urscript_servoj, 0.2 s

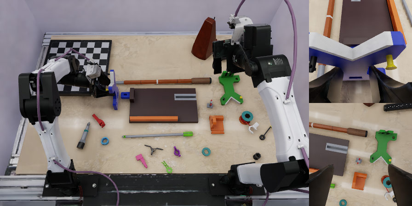R joints 8 76 87 -52 -2 -2, 344 -252 296, 75 13 -65, 18 -98 1, 87. L joints 3 122 85 -65 75 103, 374 168 89, 0 -97 -25, -100 0 0, 40. Camera -165 -13 957, 48 1 -88, 0 -100 -1
servoj([0.1391, 1.3182, 1.5259, -0.9033, -0.0285, -0.0354]) # right
rq_move(0) # right
servoj([0.0467, 2.1320, 1.4750, -1.1304, 1.3170, 1.7978]) # left
rq_move(138) # left

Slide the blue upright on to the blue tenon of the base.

servoj([0.0330, 2.1124, 1.4547, -1.0690, 1.3126, 1.7353]) # left
rq_move(172) # left
